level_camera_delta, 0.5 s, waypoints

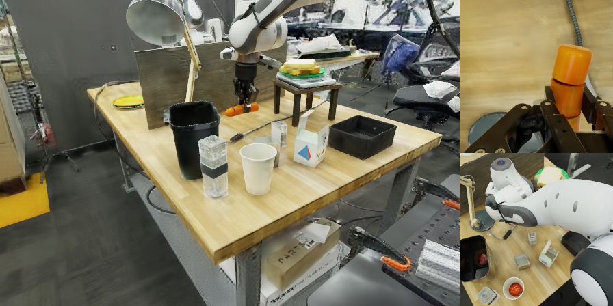R 40 330 985, -5 99 9, 44 11 -89, 32. Camera 420, -2 46 89, 100 4 0

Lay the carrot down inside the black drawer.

R668474428493525499468
